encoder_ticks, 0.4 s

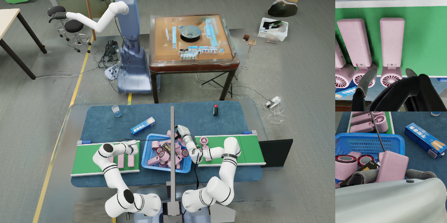R joints 58 -87 31 -110 -5 70 -38, 450 -44 179, 7 76 -65, 99 -12 -4, 49, tips 0 91 128, -13 128 154, -14 79 84, -31 80 76, -48 86 70. L joints -67 -81 -16 -79 -65 93 39, 360 423 112, 40 -4 -92, 4 100 -3, 55, tips 17 84 132, 34 135 146, 27 79 92, 41 82 81, 57 89 63. Camera -125 12 1394, 54 -3 -84, -8 -100 -2
2711,1062,2404,794,1989,2843,1618,49,0,91,128,-13,128,154,-14,79,84,-31,80,76,-48,86,70,1283,1130,1861,1152,1310,3109,2491,55,17,84,132,34,135,146,27,79,92,41,82,81,57,89,63

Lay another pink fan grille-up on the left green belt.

2699,1055,2393,781,1935,2852,1626,0,0,90,128,-13,129,154,-14,79,84,-31,80,76,-48,86,70,1290,1172,1848,1113,1301,3091,2517,67,17,83,133,34,136,146,27,79,92,41,82,81,57,89,63
